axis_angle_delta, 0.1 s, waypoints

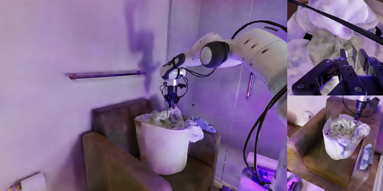R 642 -393 109, -3 0 -100, -99 10 3, 28. Camera 116 532 439, 65 -73 -23, -75 -66 1

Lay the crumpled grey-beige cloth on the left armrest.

position: 0.4 0.3 -1.3; rotation: -0.11 -0.99 0.00 3.4; gripper: 2.8
